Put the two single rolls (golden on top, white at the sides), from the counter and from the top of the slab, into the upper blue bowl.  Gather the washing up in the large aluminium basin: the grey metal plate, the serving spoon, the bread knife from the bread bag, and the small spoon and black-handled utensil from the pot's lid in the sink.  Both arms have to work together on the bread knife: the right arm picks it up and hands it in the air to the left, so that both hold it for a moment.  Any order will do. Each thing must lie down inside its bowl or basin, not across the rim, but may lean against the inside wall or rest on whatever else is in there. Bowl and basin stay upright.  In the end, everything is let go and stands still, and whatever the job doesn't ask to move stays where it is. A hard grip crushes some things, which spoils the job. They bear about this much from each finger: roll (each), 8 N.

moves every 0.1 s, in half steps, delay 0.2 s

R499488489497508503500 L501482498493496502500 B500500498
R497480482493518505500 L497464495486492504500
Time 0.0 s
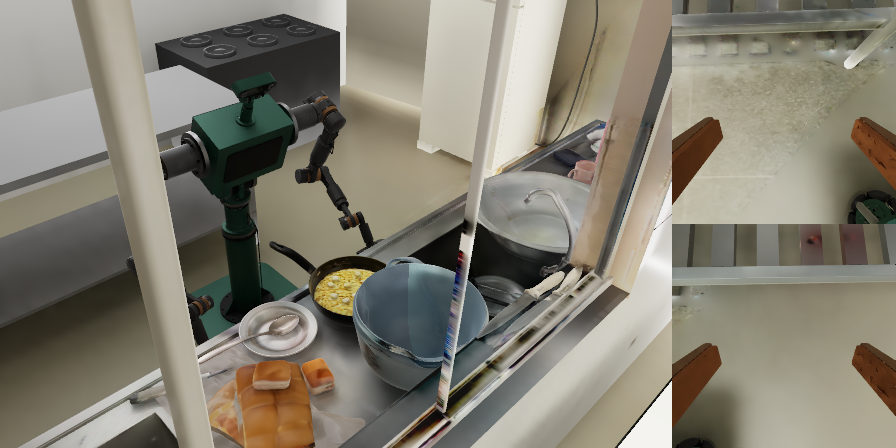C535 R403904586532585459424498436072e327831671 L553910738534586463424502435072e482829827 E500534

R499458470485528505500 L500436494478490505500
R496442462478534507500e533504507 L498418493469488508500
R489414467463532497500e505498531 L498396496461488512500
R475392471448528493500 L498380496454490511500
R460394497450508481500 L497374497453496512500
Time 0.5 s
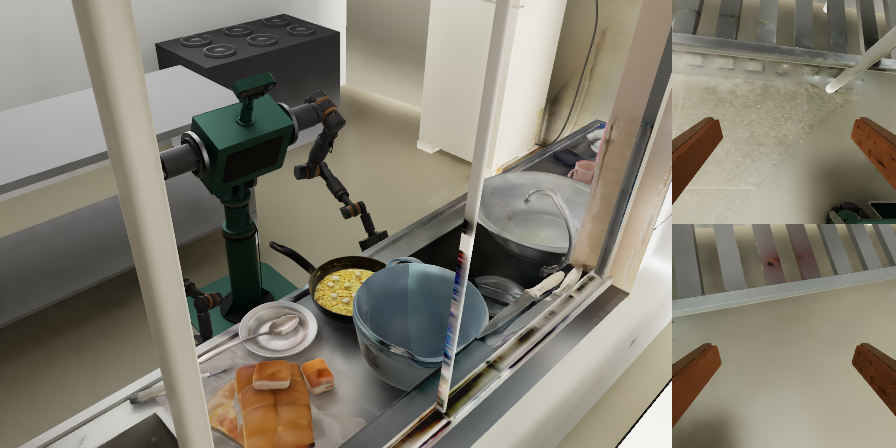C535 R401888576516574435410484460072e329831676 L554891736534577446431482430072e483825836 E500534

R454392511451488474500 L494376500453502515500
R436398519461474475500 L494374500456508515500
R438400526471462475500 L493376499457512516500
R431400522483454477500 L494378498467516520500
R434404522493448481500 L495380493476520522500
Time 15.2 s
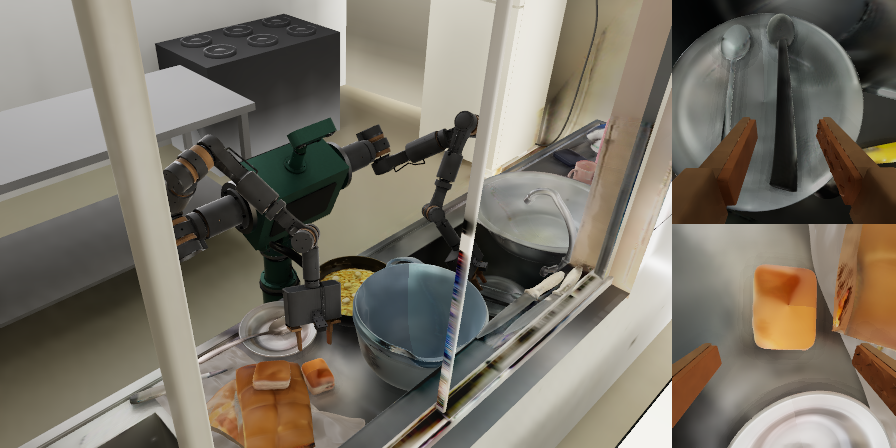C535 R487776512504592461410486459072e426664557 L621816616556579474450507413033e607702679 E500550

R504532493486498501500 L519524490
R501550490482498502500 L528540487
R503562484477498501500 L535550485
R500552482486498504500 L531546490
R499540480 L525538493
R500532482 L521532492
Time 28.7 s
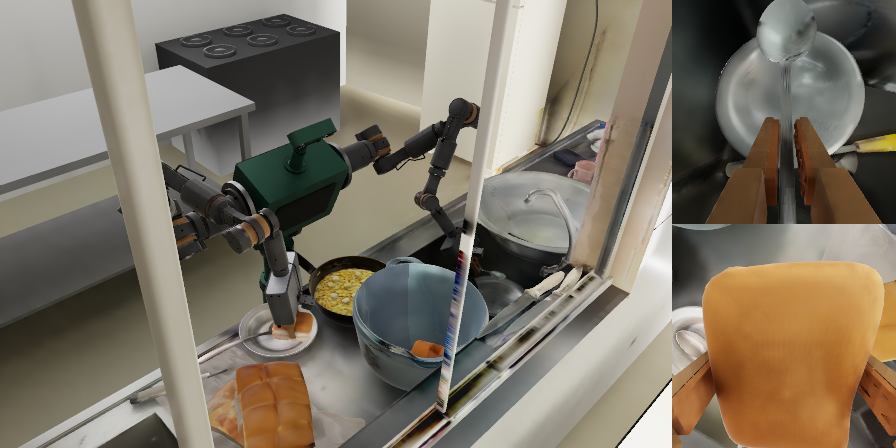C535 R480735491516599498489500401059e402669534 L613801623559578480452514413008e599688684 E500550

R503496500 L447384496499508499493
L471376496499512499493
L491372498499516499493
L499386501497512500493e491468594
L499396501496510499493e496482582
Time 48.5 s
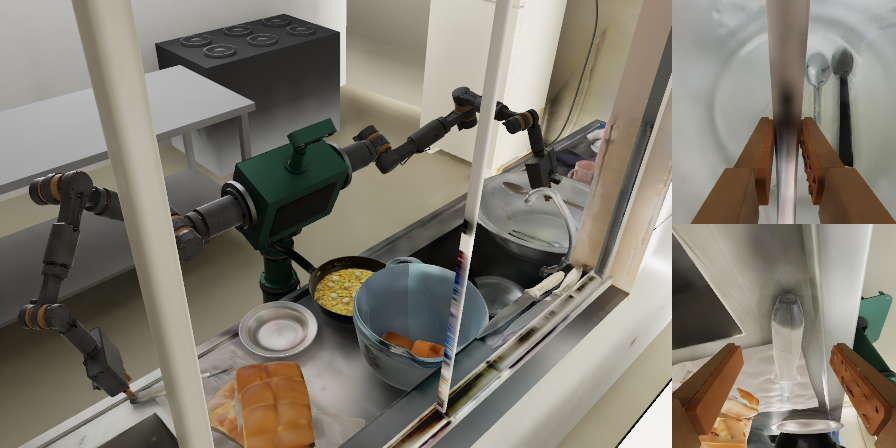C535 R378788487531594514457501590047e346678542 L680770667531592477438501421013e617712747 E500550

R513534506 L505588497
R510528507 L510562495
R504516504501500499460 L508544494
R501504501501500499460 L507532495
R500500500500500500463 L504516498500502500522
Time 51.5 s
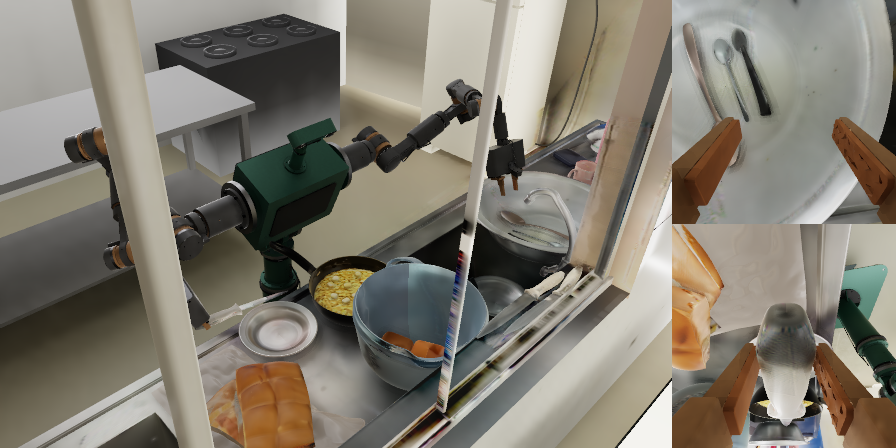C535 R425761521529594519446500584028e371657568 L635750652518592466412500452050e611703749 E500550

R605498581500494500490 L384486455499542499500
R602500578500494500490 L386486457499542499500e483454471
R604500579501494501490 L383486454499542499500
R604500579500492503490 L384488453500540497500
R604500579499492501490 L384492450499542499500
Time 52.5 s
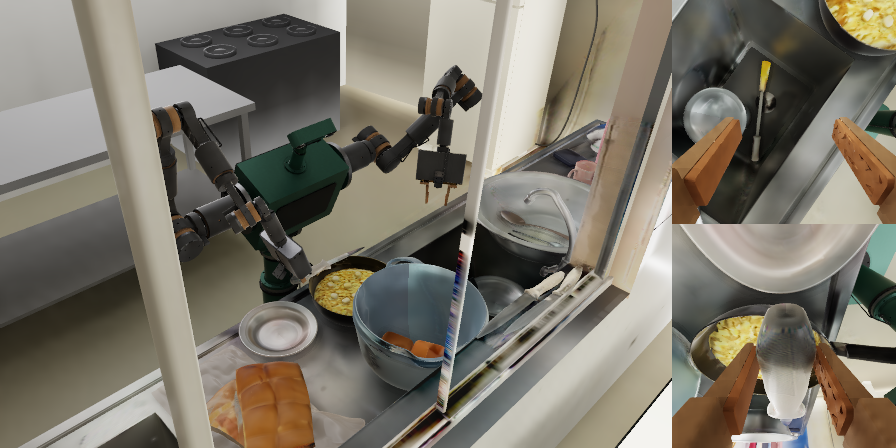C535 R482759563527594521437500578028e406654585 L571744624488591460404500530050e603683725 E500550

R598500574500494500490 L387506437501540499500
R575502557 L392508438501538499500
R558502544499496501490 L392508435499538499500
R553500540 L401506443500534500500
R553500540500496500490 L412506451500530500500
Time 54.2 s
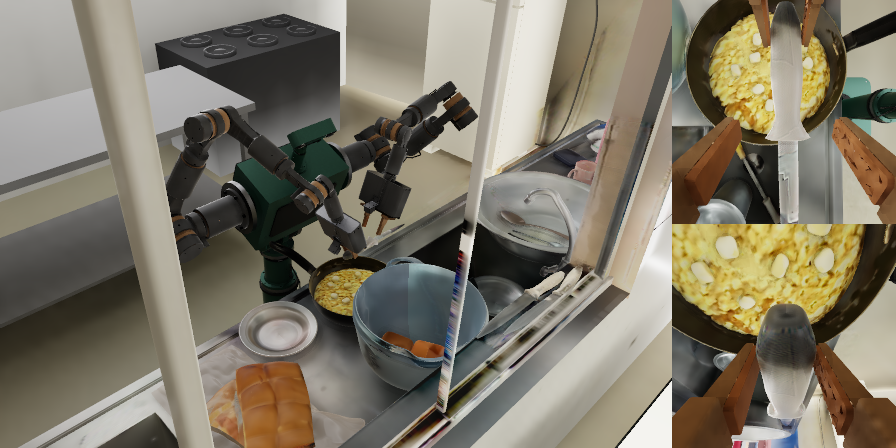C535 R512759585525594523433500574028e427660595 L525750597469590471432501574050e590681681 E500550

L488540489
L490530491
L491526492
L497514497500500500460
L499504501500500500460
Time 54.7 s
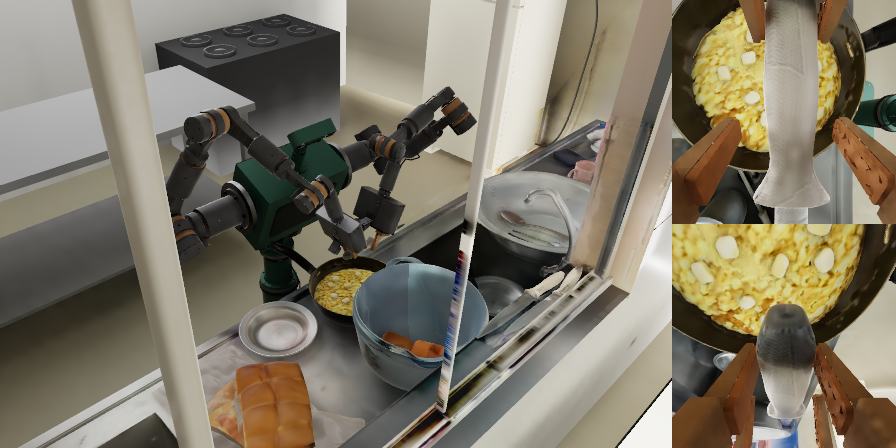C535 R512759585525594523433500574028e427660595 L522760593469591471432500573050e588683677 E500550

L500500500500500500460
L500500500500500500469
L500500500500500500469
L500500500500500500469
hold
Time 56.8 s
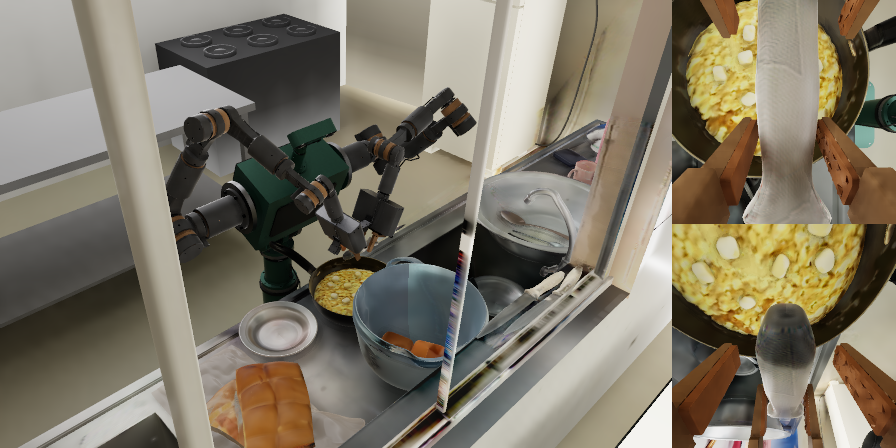C535 R512759585525594523433500574051e426659595 L521761594469591471432500573031e588683676 E500550

R496486496
R493472493
R479452484503506500500 L510498509500496500490
R466442475504510501500 L522496517500494500490
R450468460514524502478 L549488536500488500490
R436504451524538506478 L571486550500484500490
R419518441532548510486 L588482563499480499490
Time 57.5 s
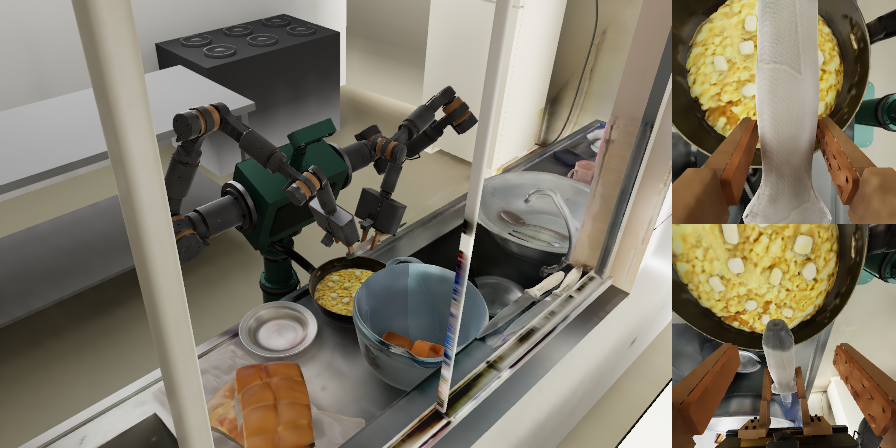C535 R504749580526593526440494580043e419657592 L526760598470591470428500570031e591682683 E500550

R413524435536552511500 L597478571500476500490
R410526433537554509500 L605478572500474500490
R410526433537556509500 L604480569500472500490
R410526433539556511500 L606482565500470500490e541532607
R408526431539554511500e439506421 L610482560499468501490e537538603
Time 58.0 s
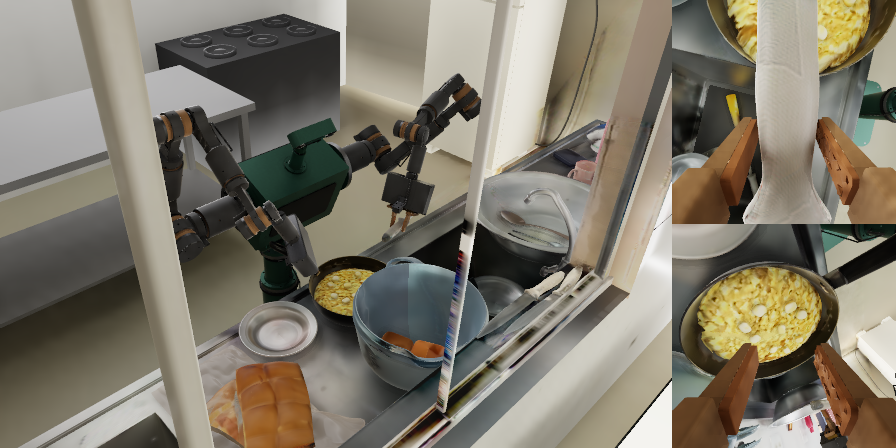C535 R481756562534585541485462591030e407654577 L553756616479591465415500552031e602684709 E500550

R408526431537556509500e435510423 L612486555499464501490
R410526433537556509500 L615486552500460500490
R410528433537554509500 L616488547500458500490
R408530429537554509500 L617490543500456500490
R410542430530546508500 L617492540500456500490
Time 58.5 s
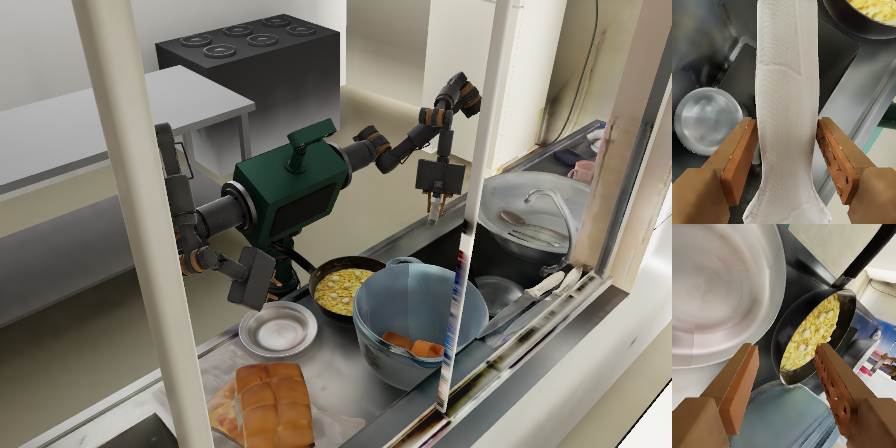C535 R457763544550573547534434567030e392658558 L584752631492591460402500519031e609692732 E500550

R411554428524536506500 L620492540500454500490
R426560439516522503500 L620492540501454501490
R440562447506508503500 L615492539501456501490
R460546464 L618494539500454500490
R475530477e480522469 L620494540500454500490
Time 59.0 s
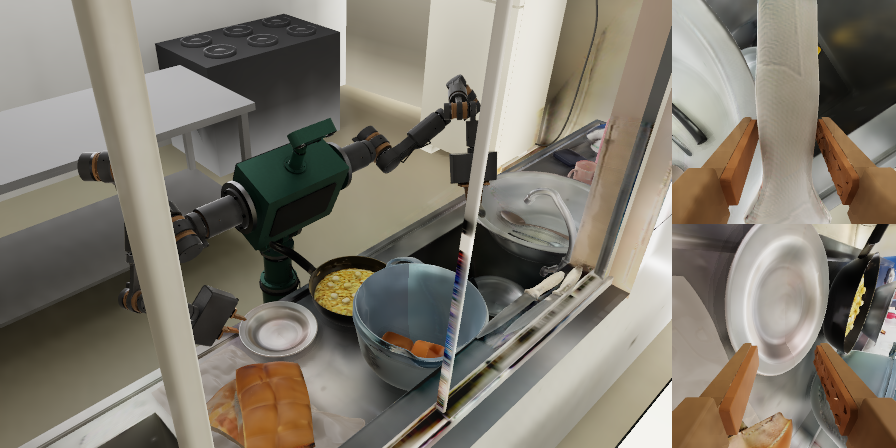C535 R436777527559567545552425541030e382665542 L616751642509592462403500477031e611699744 E500550

R490512491e485510487 L616496542500458500490
R497502497 L617500543500460500490
L616506545501466501490
L614512546501470501490
L612518546500476500490
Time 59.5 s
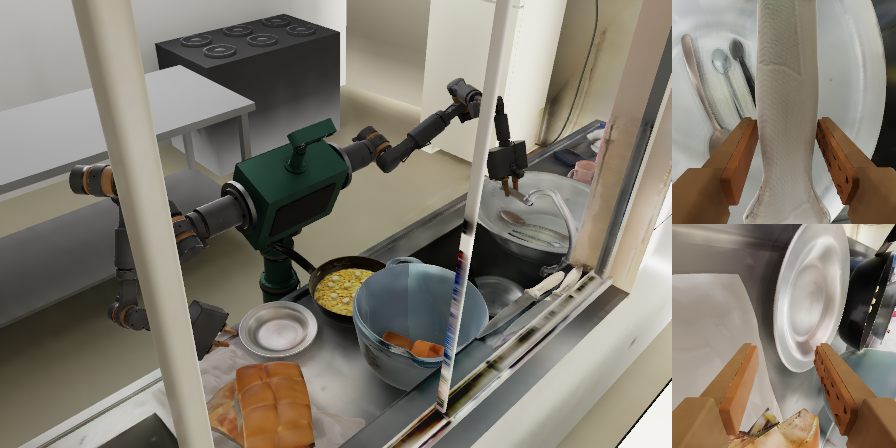C535 R432781523559567545553426541030e379670535 L648750653523592469419500441031e612703747 E500550

L613524550500480500490
L612526552501482501490
L609524549501482501490
L597522544500484500490
L586522539500486500490
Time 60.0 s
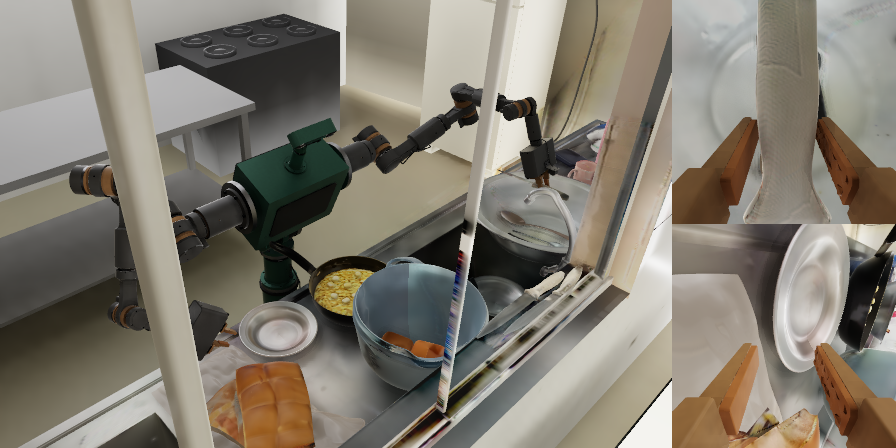C535 R432781523559567545553426541030e379670535 L679756666528592474432500426031e615707745 E500550

L561516528501490501490
L535510518503494500490
L519502509
L504500504
hold
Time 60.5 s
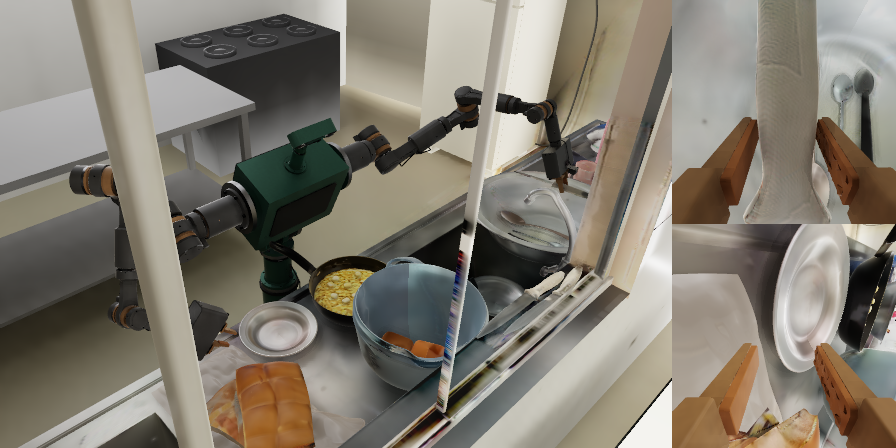C535 R432781523559567545553426541030e379670535 L694759673530593477439501421031e617708741 E500550

hold
R510510507 L501514499
R518520513 L501528499
R527530521 L501560499
R534538525 L501586499
R531534525 L500604500
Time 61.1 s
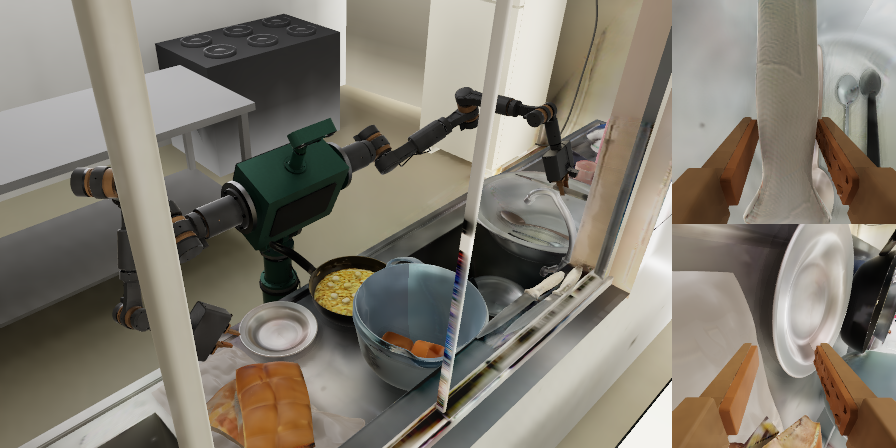C535 R436785526559567544553426541030e380671533 L695765672531592477438501421031e618711741 E500550

R525528523 L501612499
R519524517 L505592497
R518520513 L508568494
R512506508504502496487 L508546494
R504492504508500491487 L507532495
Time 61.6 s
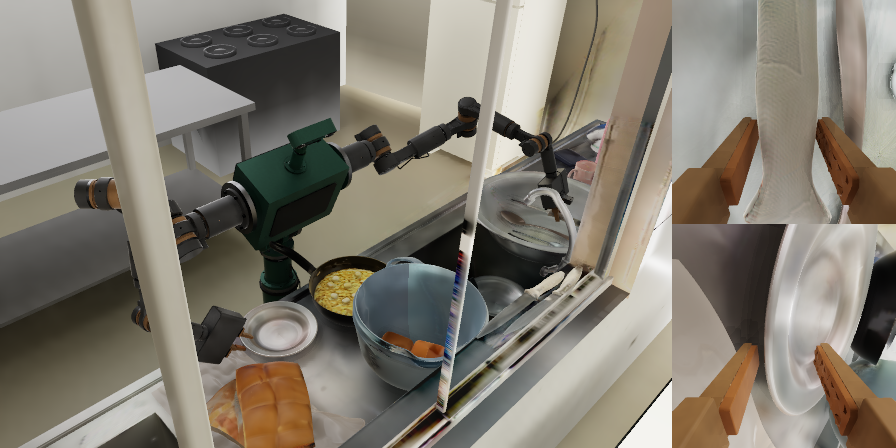C535 R443793531559567545553426541030e382674528 L696790671531592477438501421031e620719743 E500550

R501488501509500487494 L504516498499500501514
R500486500511500485500 L500504500499500501513
R500484500511500485500 L500498500500500500511
R501486501511500485500
R501482501512502484500
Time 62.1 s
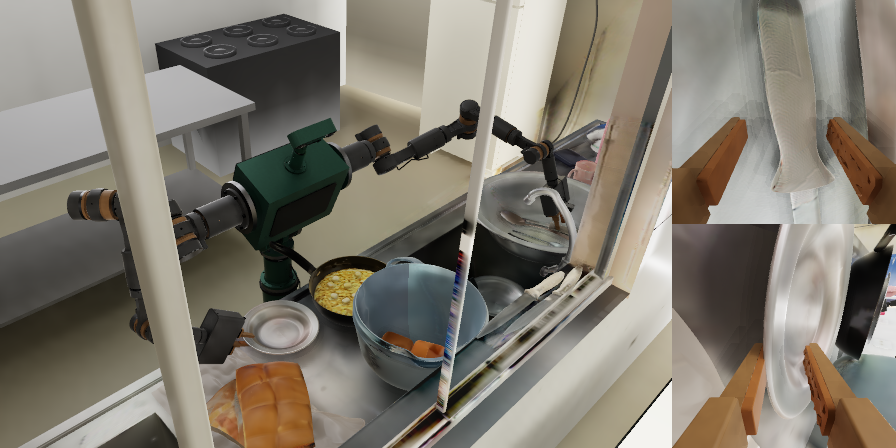C535 R443789532567555550544417534018e378679524 L697794670530593477438500421044e621720741 E500550

R500478500512502484500
R499476499509500487483
R499476499508500491483
R500488497504500496492
R501496499
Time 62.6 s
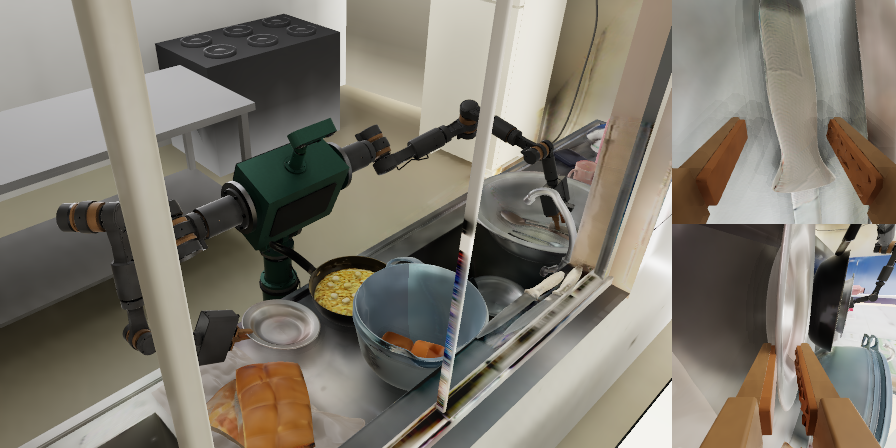C535 R443784532573541555533409525002e373684521 L697794670530593477438500421044e621720741 E500550

hold
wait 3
R487494499501498499499 L495486503
R476488500504498496499 L492472506
R466462499505496491499 L483440507
R460436499507494490499 L472414507
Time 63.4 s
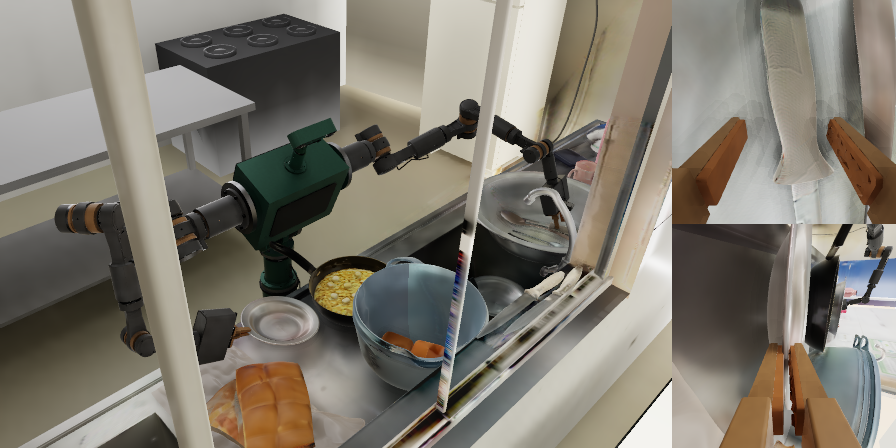C535 R441782532573538557530408524002e370683522 L696791671530593477438500421044e620719742 E500550

R480414498507496490499 L464390498
R499398501507496490499 L458380490
R528408523504494493499 L445384483497500503500
R553420542503496494499 L432390477497502506500
R573448560 L415418469497502516500
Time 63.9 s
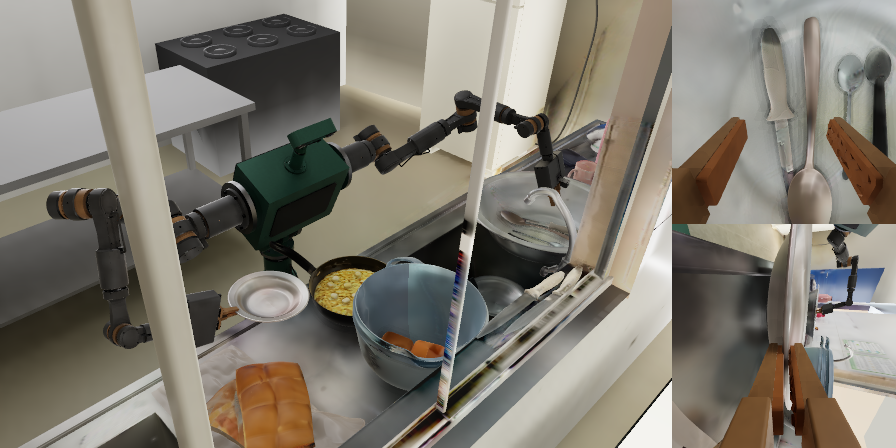C535 R437762533573529562522404519002e366678529 L687768671529593477439500421044e617713746 E500550

R585470570501498499499 L397440462494502524500
R588476576 L390462458494502527492
R592478577e539480513 L383478454493502532492
R594478578501498499499e539484511 L383484454493502532500
R592476580 L381486456495502533500
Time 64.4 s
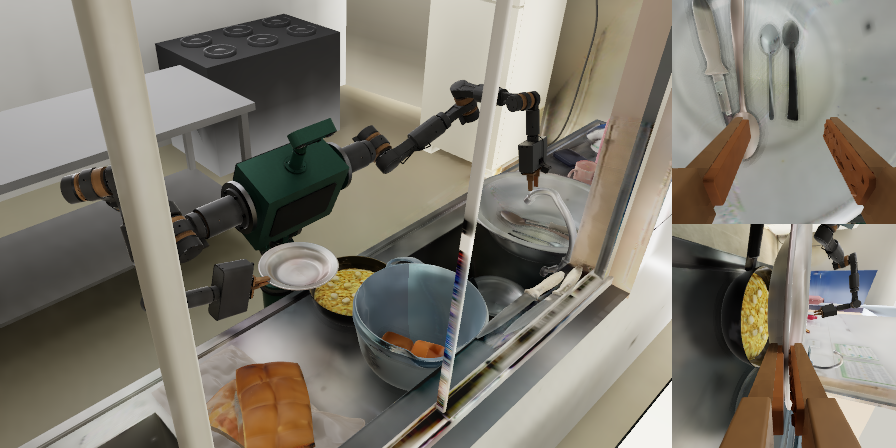C535 R461750551573527563519404518002e376668537 L656751660505596472440480423037e613702743 E500550

R591480581 L380486457495504533500
R592480580501498499499 L381486456495504533500
R591478578 L381486456495502533500
R588480579e560492511 L381488456495502533500
R569484564501496499499e546498503 L383488457493502532500
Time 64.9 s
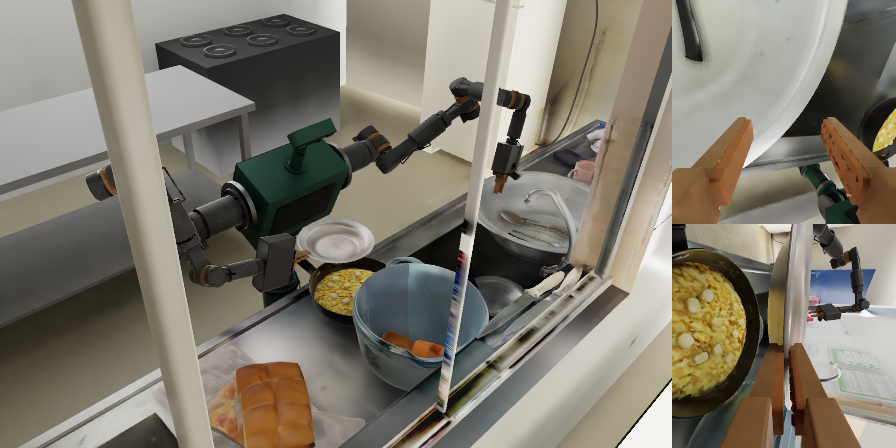C535 R487744571574524563518403516002e390664541 L624747648474591467448458426037e613699740 E500550

R557486551 L380488457492504533500
R548490540 L380488460488506532500
R542490537 L380488460482504529500
R521494521 L379488464473504530500e520556523
R503500505e500502494 L379488470468506527500e523570526
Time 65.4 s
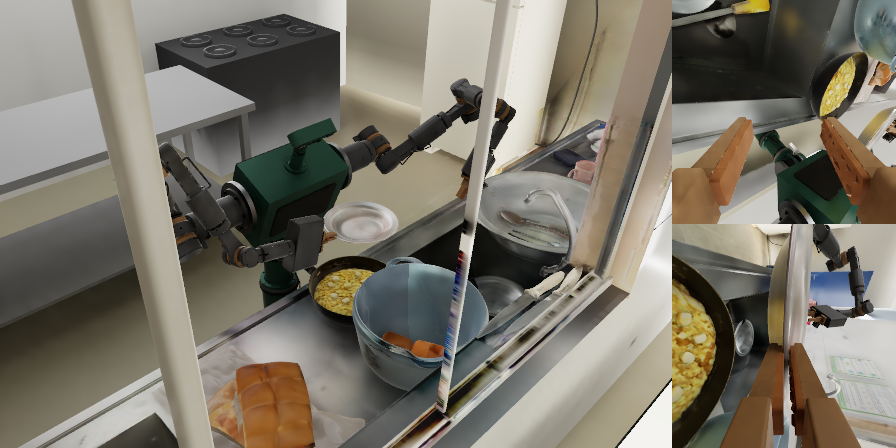C535 R502740585573523565517403516002e401663544 L590744635447574459461436433037e614703739 E500550

R500500500e494504492 L379490473459508525500
L375490474453508522500
L387492479453504520500
L399492484454504518500e519588509
L433498491468504512500e517574496
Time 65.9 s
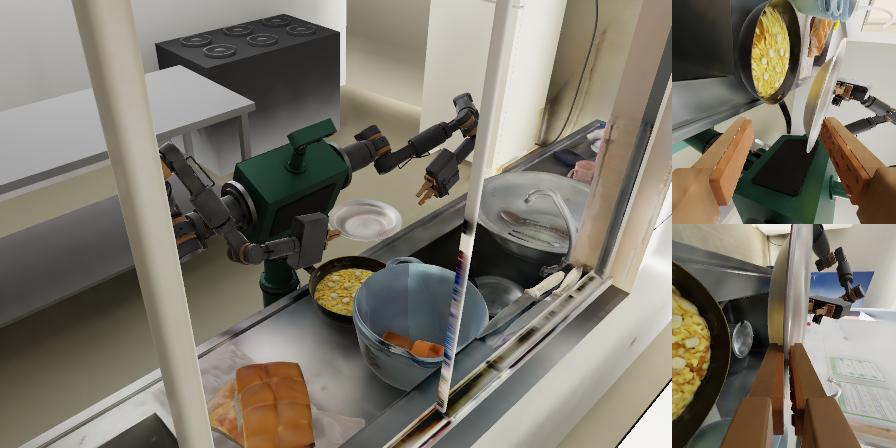C535 R503741585572524565517403516002e403663544 L558740626431539439476408468037e618718745 E500550

L457504497482504508500
L480500498492500503500
L493502502
hold
hold
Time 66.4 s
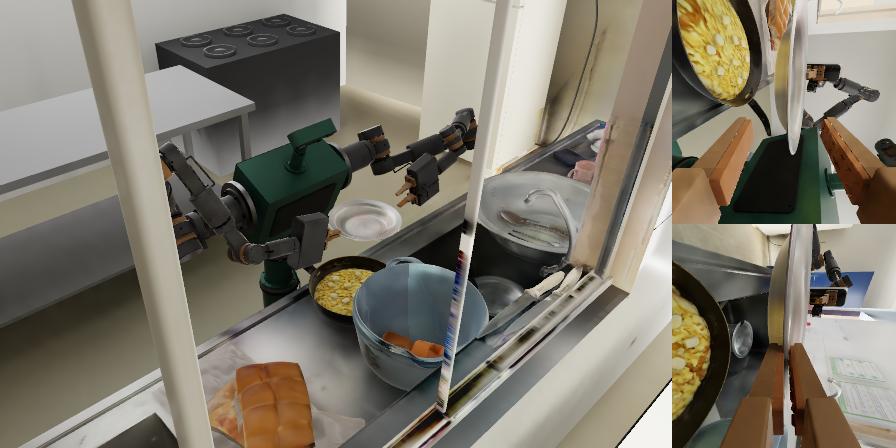C535 R503741585572524565517403516002e403663544 L547739625428524435482403485037e621729745 E500550

hold
L487502491
L472506480
L462510474
L460512470e513504447
L466510475e513514453
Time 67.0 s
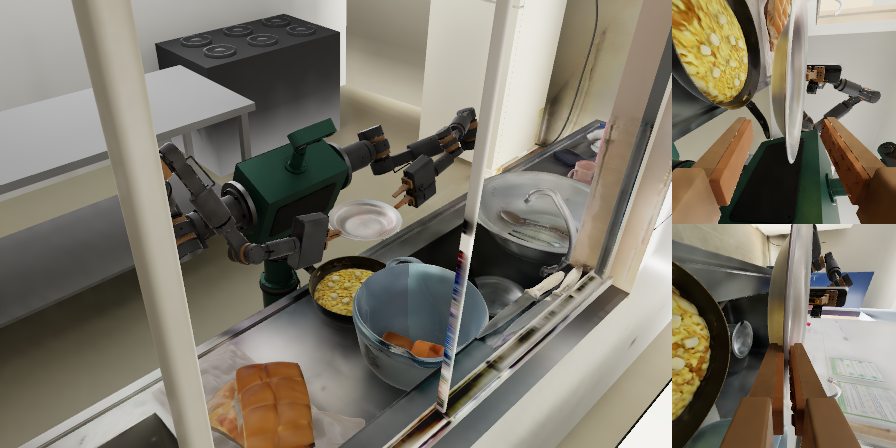C535 R503741586572524565517403516002e403663544 L543740621428523434482403486037e622728741 E500550

L469510480
L485506489501502501463
L496502499501502501463
L500498500500500500473
L500498500499500499484
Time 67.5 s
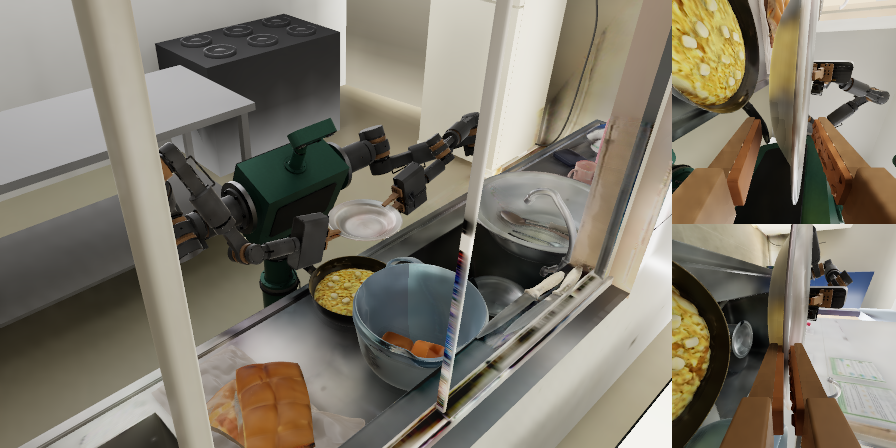C535 R503741586572524565517403516002e403663544 L537743617427524436482403485016e624728732 E500550

hold
hold
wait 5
R500498500500500500529
R500498500500500500529
R500500500500500500521
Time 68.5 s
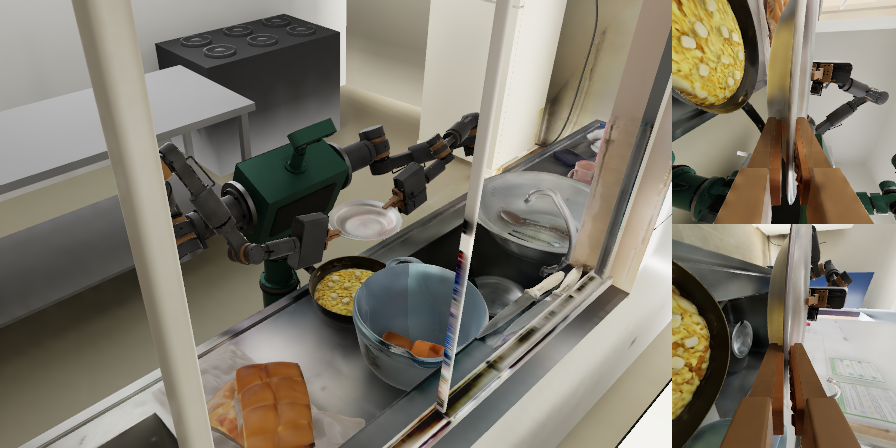C535 R503741586572523565517403516009e403663544 L537743617427524436481403485005e624728732 E500550

R500500500500500500510
hold
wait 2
R488496492
R479492481
R460486461 L513500509501498501496
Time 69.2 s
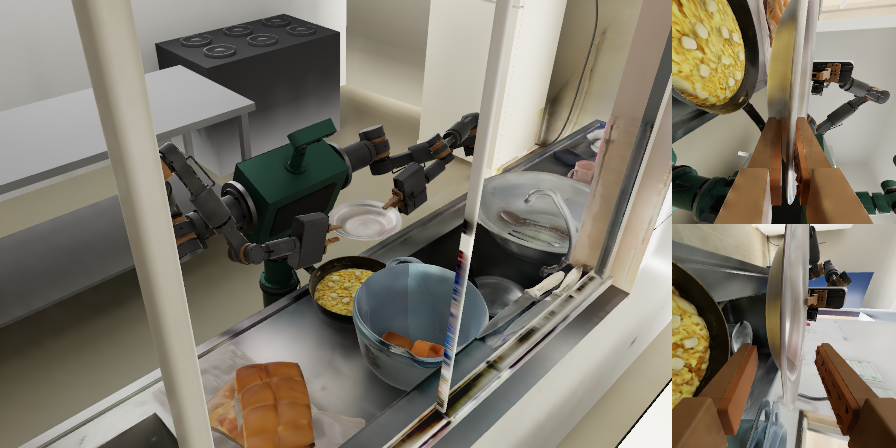C535 R502740585572523565517403516031e400663544 L537743617427524436481403485005e624729734 E500550

R440482444499500501500 L528498520503494500496e498532536
R427482426493500505500 L554496538503488500496e488544573
R419482414490502508500e393506503 L577496555503484500496
R428484419492502506500e408508504 L594494566506480500496
R434484424493502505500 L606490573506478500496
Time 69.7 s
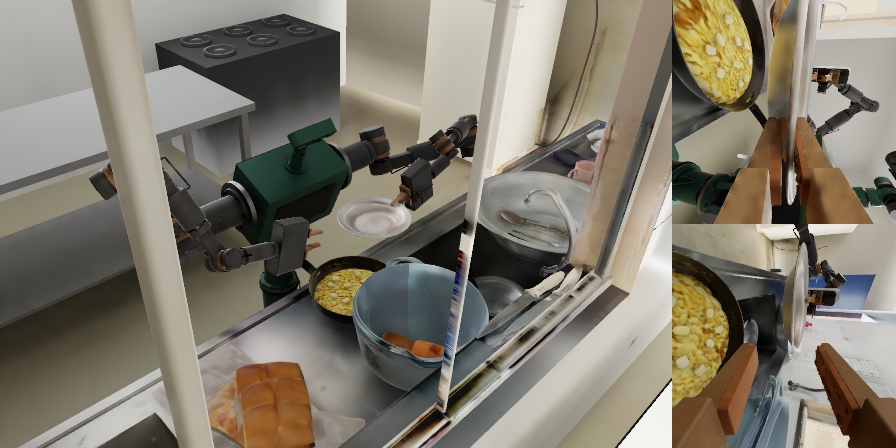C535 R485736570570529565521404519031e385663544 L548743625432526431483403481005e620736746 E500550

R453492447495502506500 L610490575506476500496
R471494466 L613488574506474500496
R489496485 L613492566507474498496
L620494561507470498496
L623494554510464498496
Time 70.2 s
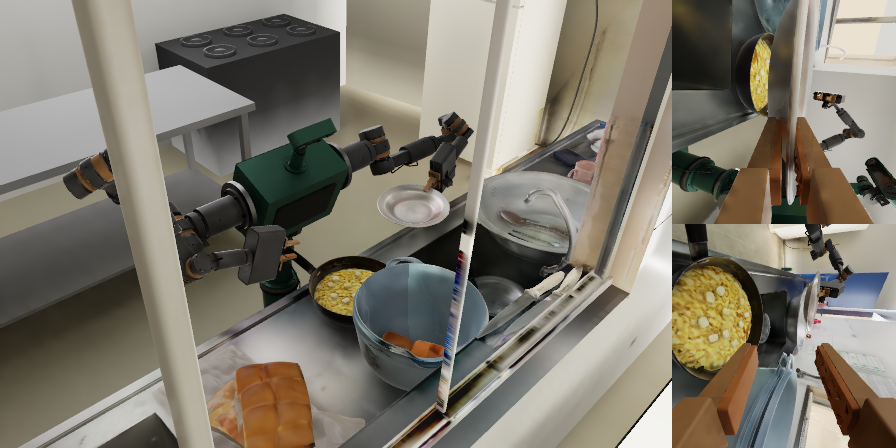C535 R475734558570533563524406523031e372664545 L577741644449532420487405470005e608746771 E500550

L627494544510460498496
L628496534511460499496
L630498528514456499496
L631500521514452496496
L630502514514452496496
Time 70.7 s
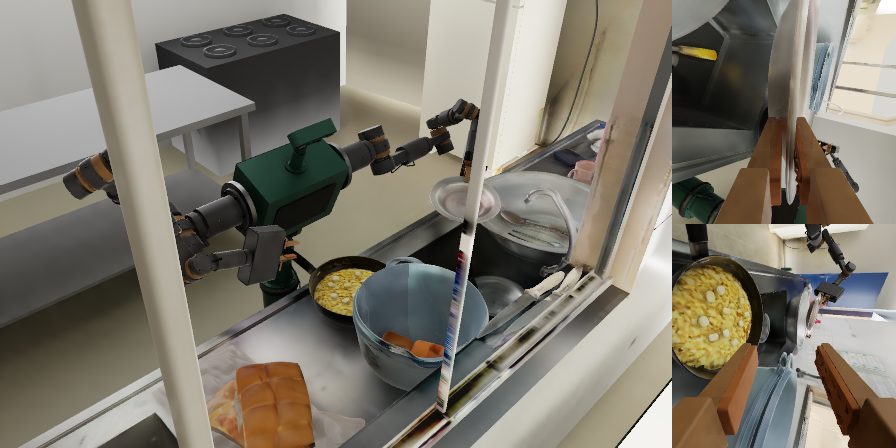C535 R475734558570533563524406523031e372664545 L612741655481543412501410456005e602751778 E500550

L630502511515452498496
L629502511515452498496
L629502511515452498496
L627502512515454498496
L611502508514460499496
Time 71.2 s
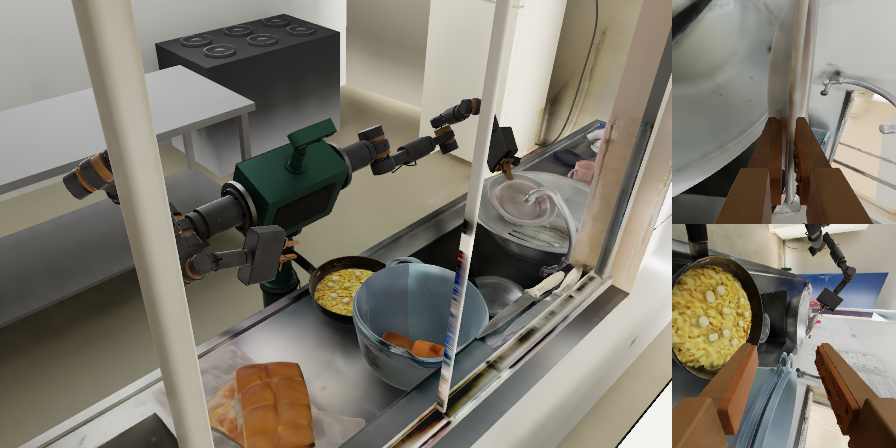C535 R475734558570533564524406523031e372664545 L648742660524555420522417449005e606748774 E500550

L597502506511464499496
L571502505510472498496
L550502504507482498496
L524500500503492500496
L506500500
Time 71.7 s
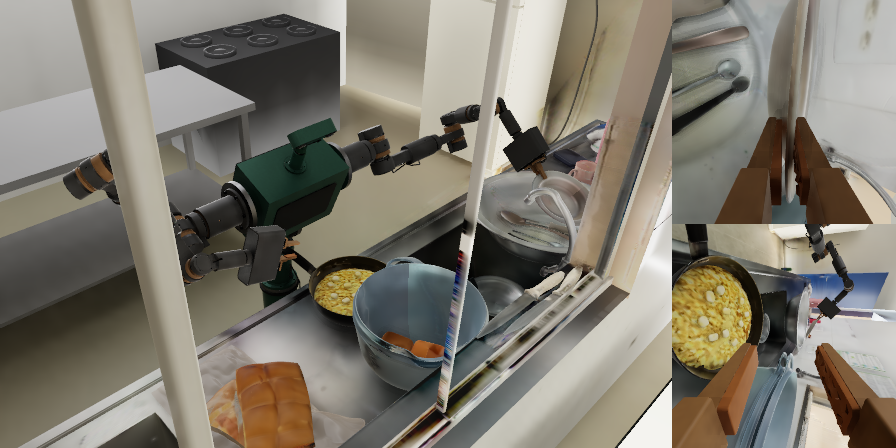C535 R475734558570533563524406523031e372664545 L672743662546562437537422450005e612742766 E500550

hold
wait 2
L500510500
L500522500
L499552501
L500578503
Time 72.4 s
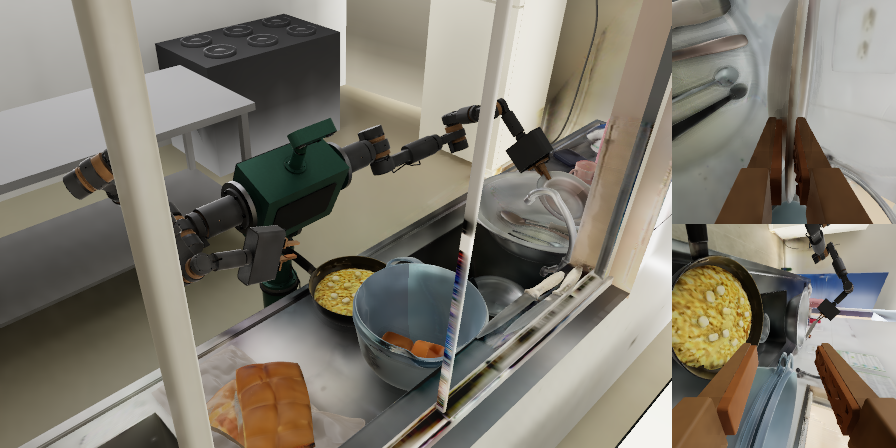C535 R475734558570533563524406523031e372664545 L673745661547562437537422450005e612742766 E500550

L499594504
L497594503
L499576504
L500556503
L499538501
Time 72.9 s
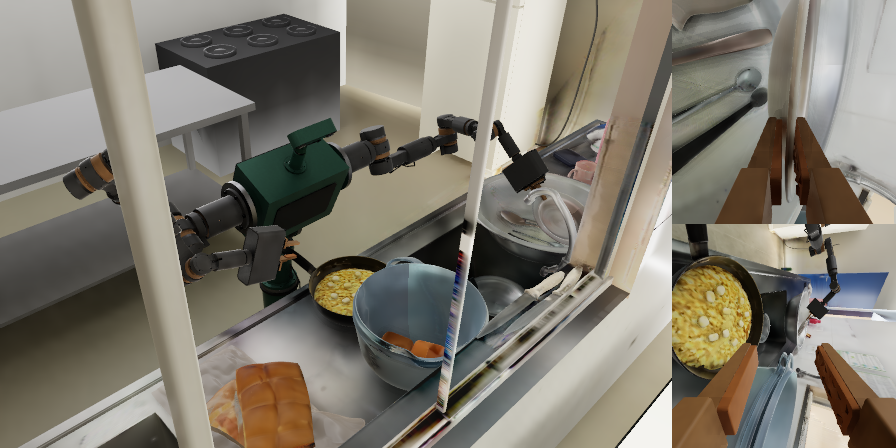C535 R475734558570533563524406523031e372664545 L673766661547562437537422450005e608747771 E500550

L499530501
L501516501500500500514
L500504500500500500512
L499498501500500500507
hold
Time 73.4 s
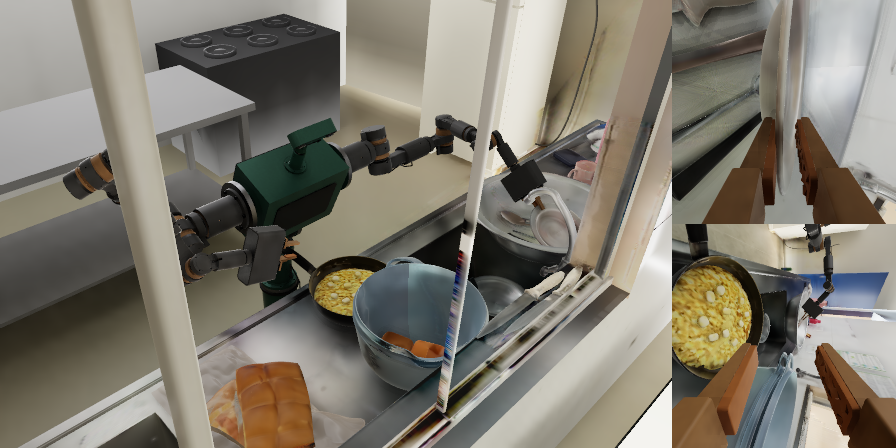C535 R475734558570533563524406523031e372664545 L673772661547562437537422450017e607748773 E500550

hold
hold
L499506501501500501509
L497512503503500503509
L495522506507500504500
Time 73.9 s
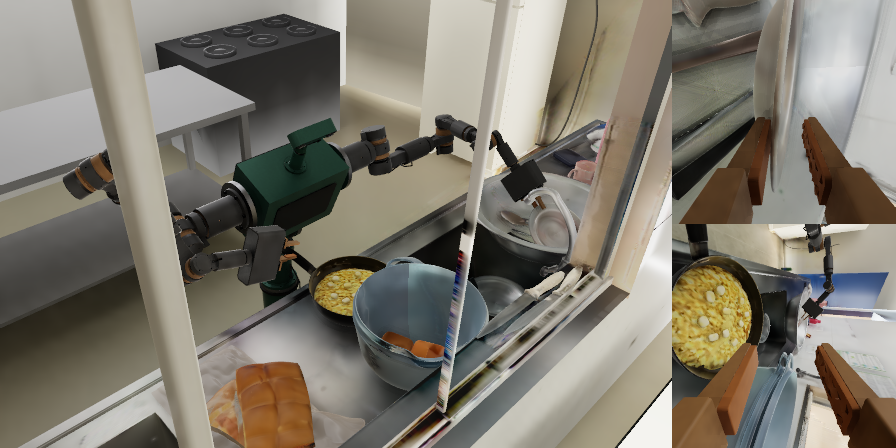C535 R475734558570533563524406523031e372664545 L673772661547562437537422450022e607748773 E500550

L492530509509500505500
L493530510507500507500
L495530509507500507500
L493530507509500505500
L492530509510500507500
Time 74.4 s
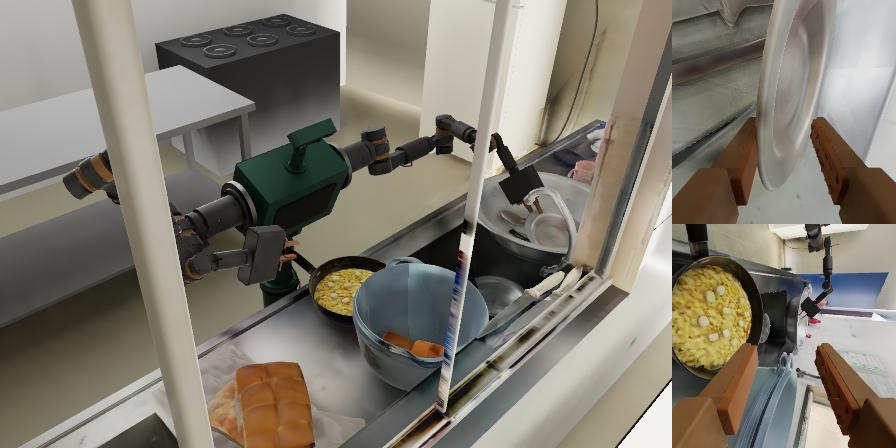C535 R475734558570533563524406523031e372664545 L671779663544569442541427445026e607748773 E500550

L495524506507500507500
L496516504
L499508504
hold
hold
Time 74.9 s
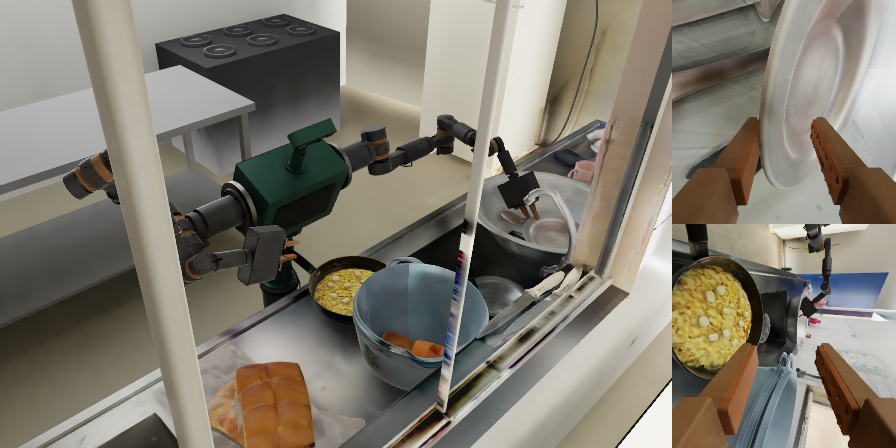C535 R475734558570533563524406523031e372664545 L670785665541574446544432441026e608748772 E500550

hold
L493486507
L488476516
L480454525500500500500
L476436532
L483402525
